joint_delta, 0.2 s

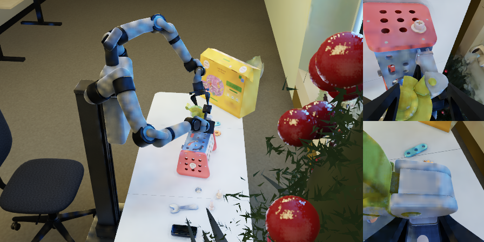R joints -34 31 -59 -100 26 22 -27, 432 109 191, 13 81 -57, 99 -17 0, 32. L joints -101 39 -132 -84 -126 21 18, 399 189 261, 29 -48 -83, 95 6 30, 55. Camera 500 -1527 1342, -10 82 -56, 99 12 0

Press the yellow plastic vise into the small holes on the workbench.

R503508494494499502507468 L500500500500500500500501
